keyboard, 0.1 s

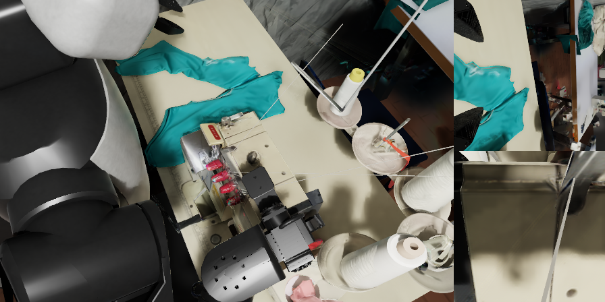R 141 734 215, 20 93 30, 87 -31 38, 90. L -124 657 833, 82 57 7, 11 -4 -99, 92. Camera 834, 0 86 51, 100 0 0

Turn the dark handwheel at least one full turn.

R> a2 f2 s1 i2 l4 x1
